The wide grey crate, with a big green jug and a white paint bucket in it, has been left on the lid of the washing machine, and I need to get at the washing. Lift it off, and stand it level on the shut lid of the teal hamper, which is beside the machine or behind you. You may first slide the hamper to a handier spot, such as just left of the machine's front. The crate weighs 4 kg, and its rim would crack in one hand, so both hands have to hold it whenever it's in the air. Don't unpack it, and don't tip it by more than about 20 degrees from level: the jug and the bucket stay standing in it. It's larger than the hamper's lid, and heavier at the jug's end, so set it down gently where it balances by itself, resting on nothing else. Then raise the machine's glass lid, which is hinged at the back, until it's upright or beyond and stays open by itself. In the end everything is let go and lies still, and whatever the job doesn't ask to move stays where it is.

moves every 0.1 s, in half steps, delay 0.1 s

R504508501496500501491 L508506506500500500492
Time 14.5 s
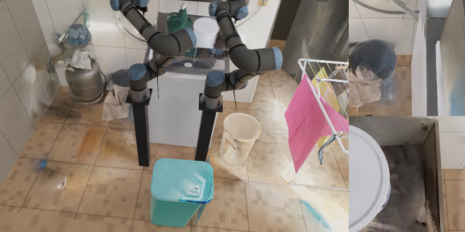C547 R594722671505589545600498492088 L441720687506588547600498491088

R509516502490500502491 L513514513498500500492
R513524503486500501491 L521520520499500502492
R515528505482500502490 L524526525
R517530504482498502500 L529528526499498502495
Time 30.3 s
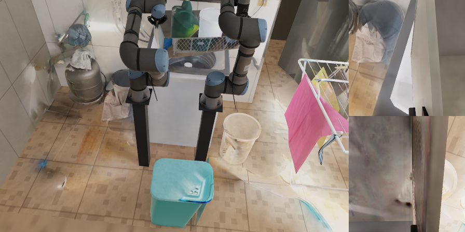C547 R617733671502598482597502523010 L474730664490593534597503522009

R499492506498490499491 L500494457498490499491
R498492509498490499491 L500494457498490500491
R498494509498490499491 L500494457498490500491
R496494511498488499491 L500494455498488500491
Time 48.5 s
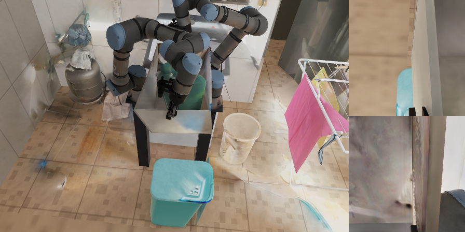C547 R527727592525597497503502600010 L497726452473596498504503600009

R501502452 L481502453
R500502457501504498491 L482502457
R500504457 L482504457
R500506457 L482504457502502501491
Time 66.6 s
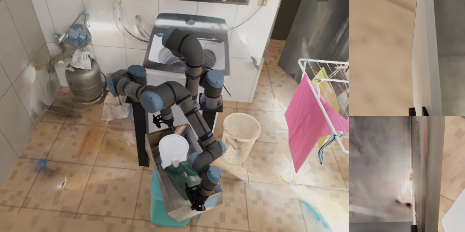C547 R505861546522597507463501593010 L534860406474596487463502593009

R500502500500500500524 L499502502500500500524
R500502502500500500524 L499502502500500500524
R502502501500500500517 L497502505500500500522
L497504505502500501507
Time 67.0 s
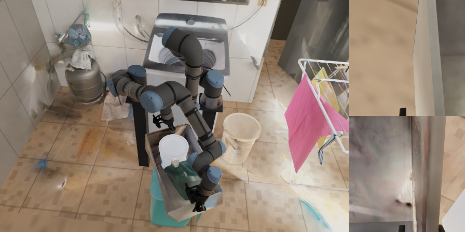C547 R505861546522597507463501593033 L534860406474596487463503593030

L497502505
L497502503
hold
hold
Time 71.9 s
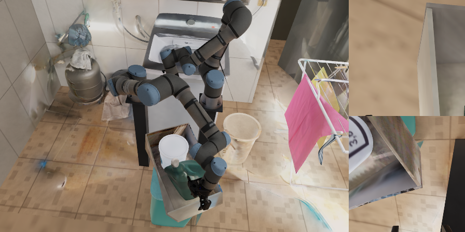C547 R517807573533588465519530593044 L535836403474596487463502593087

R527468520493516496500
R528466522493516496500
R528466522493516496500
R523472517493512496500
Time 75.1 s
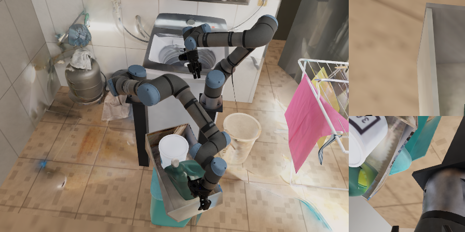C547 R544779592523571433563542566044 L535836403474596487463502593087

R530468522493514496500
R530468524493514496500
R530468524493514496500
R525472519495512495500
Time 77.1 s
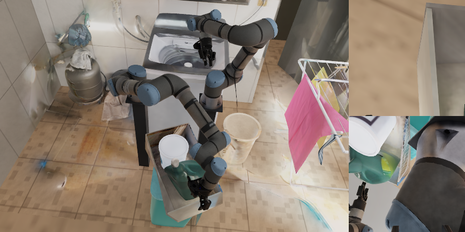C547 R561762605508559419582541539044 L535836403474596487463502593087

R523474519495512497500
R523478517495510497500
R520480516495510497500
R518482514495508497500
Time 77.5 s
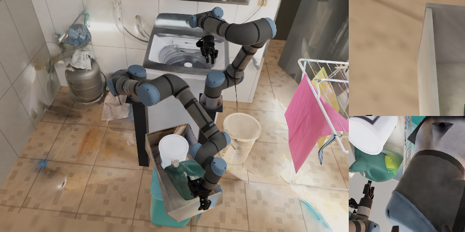C547 R564759607505557418585541534044 L535836403474596487463502593087

R517482512497508497500
R515484511498506499500
R512486509498506499500
R512488507498506499500
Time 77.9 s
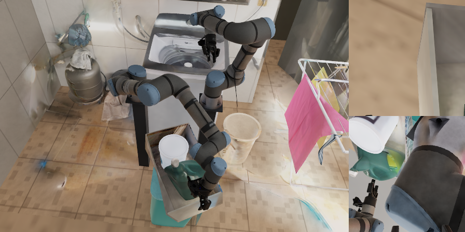C547 R566757608503555417586540530044 L535836403474596487463502593087

R510488508
R510490508
R510490506498504499500
R508492506
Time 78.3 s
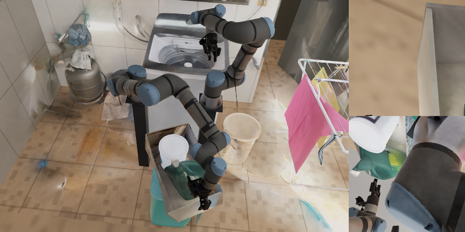C547 R567756609502554416587540528044 L535836403474596487463502593087

R508492506
R507492504498504500500
R505492505
R505492505
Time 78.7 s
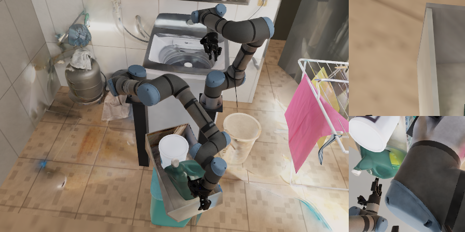C547 R568755610501554416588540527044 L535836403474596487463502593087

R505494505500504500500
R505494505
R505494505
R507494504500502498500
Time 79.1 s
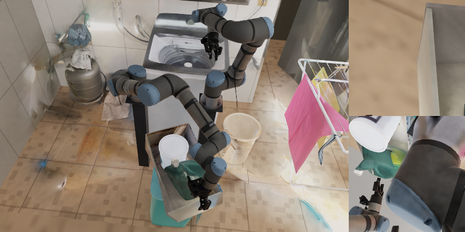C547 R568754610500553415588540525044 L535836403474596487463502593087

R507494504
R507494504498502499500
R505494505
R503494503
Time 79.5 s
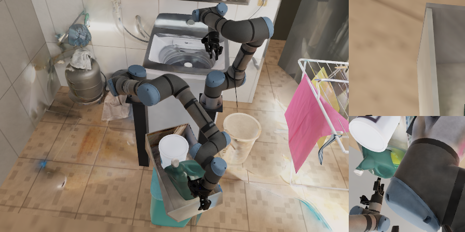C547 R569754611500553415589539524044 L535836403474596487463502593087

R503496503
hold
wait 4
R500502500500502502500
R499506504498508509500
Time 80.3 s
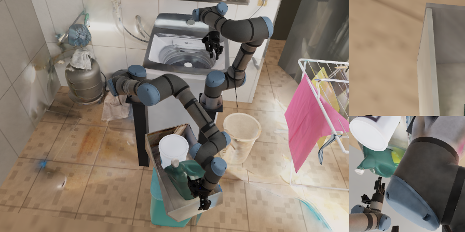C547 R570753611499552415589539524044 L535836403474596487463502593087

R499514513496516519500
R497524523495528532500
R502534534496540546500
R509544547499550558500
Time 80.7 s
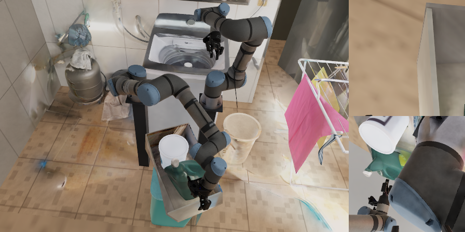C547 R570754612491551415587546518044 L535836403474596487463502593087

R520552559504560569500
R535560570514568577500
R553568576525576582500
R574576579537584582500
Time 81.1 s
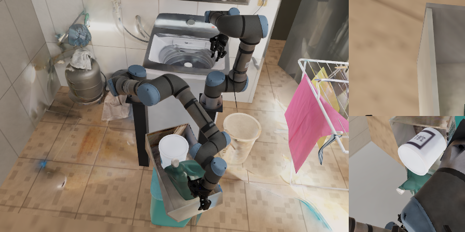C547 R572760619458545421573568499044 L535836403474596487463502593087

R594580577549588579500
R613584570558592573500
R629584559566594563500
R638584544569592552500
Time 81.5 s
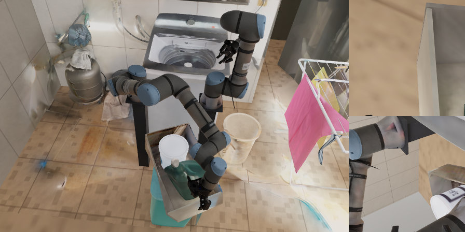C547 R582769629420535451544589492044 L535836403474596487463502593087

R640580529569588540500
R635574516566582528500
R624566504558572519500
R604554496548560512500
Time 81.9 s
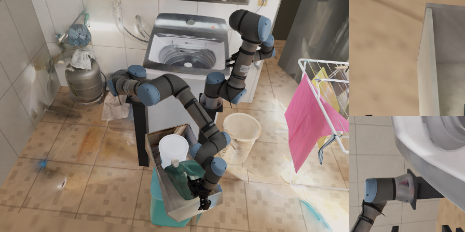C547 R598779633404526493526596506044 L535836403474596487463502593087

R576540493534544506500
R548526493523528503500
R528516496513516501500
R512510497506508501500
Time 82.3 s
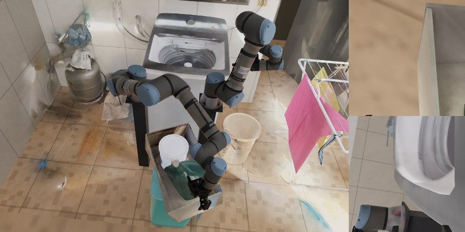C547 R609784633404522517524595517044 L535836403474596487463502593087

R506506499
hold
hold
hold
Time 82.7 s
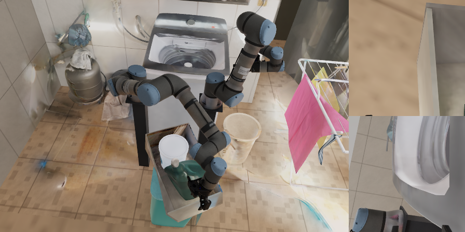C547 R610785632404521520525595518044 L535836403474596487463502593087

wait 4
R498510500
R498522500
R498534500
R500542502
R500546502
R500540500
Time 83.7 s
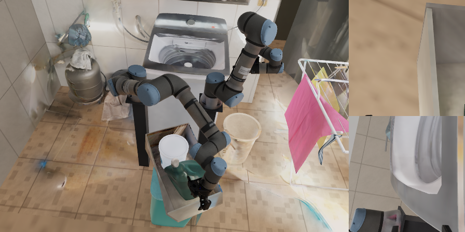C547 R610788632404521520525595518044 L535836403474596487463502593087

R494538501
R488538501
R482540502
R478540503
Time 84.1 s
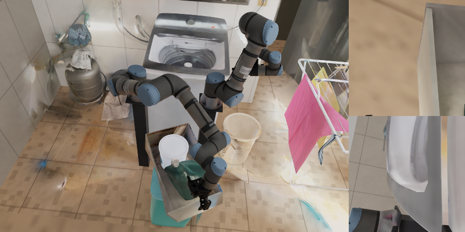C547 R609793633404521520525595518044 L535836403474596487463502593087

R478540503
R478530503
R478520503
R482510502
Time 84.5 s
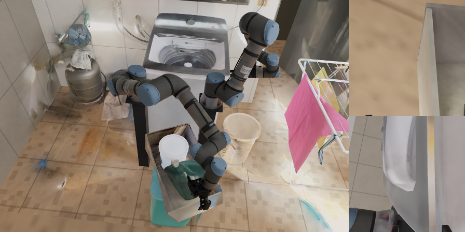C547 R607798633404521520525595518044 L535836403474596487463502593087

R484504502
R490496500
R493488497
R497480497
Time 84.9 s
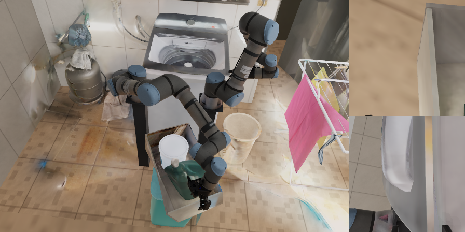C547 R605799633404521520525595518044 L535836403474596487463502593087

R499472496498500500500
R499466496494502501500
R499462496492502502500
R501458498490502502500
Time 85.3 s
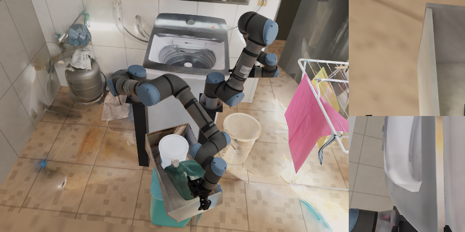C547 R604796633404521520524595517044 L535836403474596487463502593087

R501452498489502505500
R503446497487502507495
R504440499486502511495
R506428501483504516492
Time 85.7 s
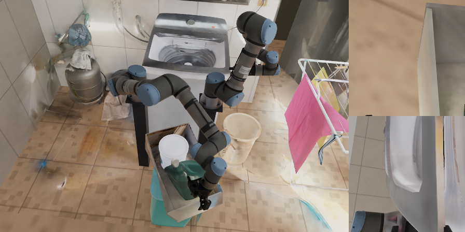C547 R604791632404520520523597513044 L535836403474596487463502593087

R506420501480504521492
R506404509477506526492
R508392515474506529494
R508376527471510533491
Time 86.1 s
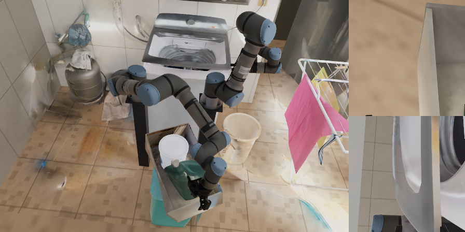C547 R605782633403514520515599505037 L535836403474596487463502593087

R509364537469512536492
R508354552464514531494
R504348563460514524495
R501344574457514516500
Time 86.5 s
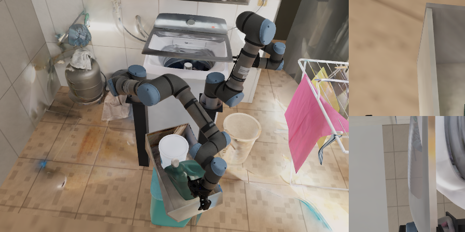C547 R606767636403503523501600491030 L535836403474596487463502593087

R499342582453514509500
R499344593452514505500
R499346601449514503500
R498384579461510501500
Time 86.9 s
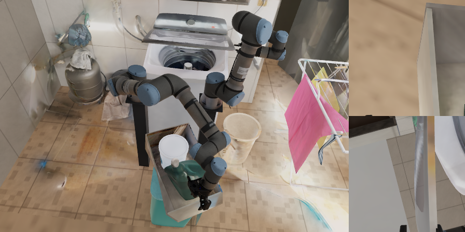C547 R606748646404503528495596472029 L535836403474596487463502593087

R499388586461510501500
R499388593461510499500
R503384610456512498500
R506380624452512497500
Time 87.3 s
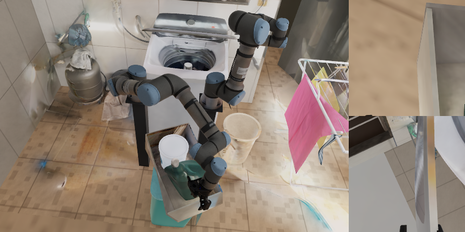C547 R606735656405508531493589456029 L535836403474596487463502593087

R509388627452512497500
R511396627454512496500
R508418607463510498500
R508436586471508499500
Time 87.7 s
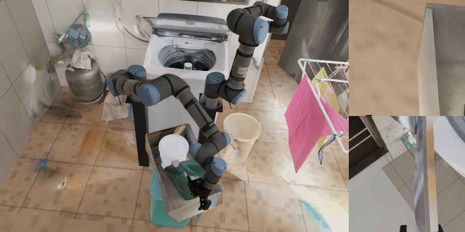C547 R607722671407516533492579439029 L535836403474596487463502593087

R506452569477506499500
R505462558481504498500
R505470548485502499500
R504474544487502499500
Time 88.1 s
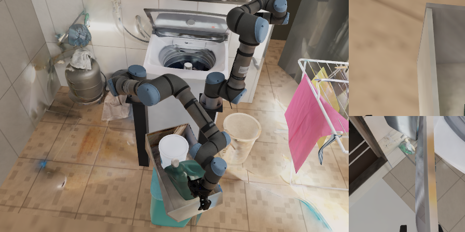C547 R608716680408520534490571431029 L535836403474596487463502593087

R504476544487502499500
R504476544487502499500
R506480542487502499500
R506480542487502499500
